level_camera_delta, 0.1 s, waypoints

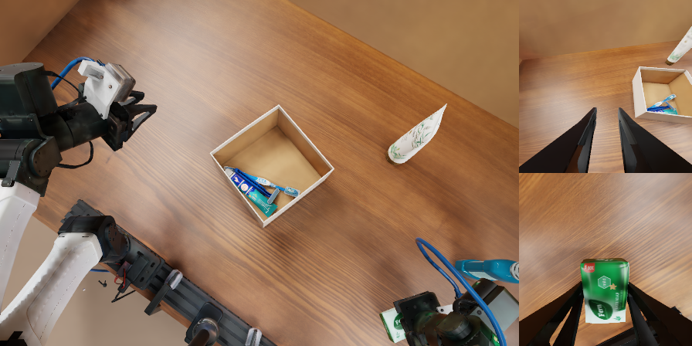R 294 702 -105, 10 100 -1, 31 -4 -95, 52. L -209 542 276, 60 54 59, 71 -1 -71, 32. Camera 758, 0 96 26, 100 0 0

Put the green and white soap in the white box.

R447428579505446496460 L500500499501500500500
